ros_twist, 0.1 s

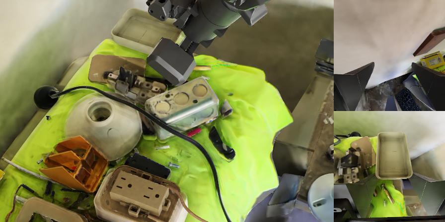R 465 -368 22, 46 14 -88, 30 -95 0, 66. L 347 405 292, 78 2 -62, 1 -100 -2, 86. Camera 9 51 806, 40 -35 -84, -68 -74 -2

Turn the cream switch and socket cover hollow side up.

right_twist: {linear: {x: -0.011, y: 0.002, z: -0.010}, angular: {x: -0.12, y: 0.12, z: 0.04}}
right_gripper: {position: 0.064}
left_twist: {linear: {x: 0.000, y: 0.000, z: 0.000}, angular: {x: 0.00, y: 0.00, z: 0.00}}
left_gripper: {position: 0.086}
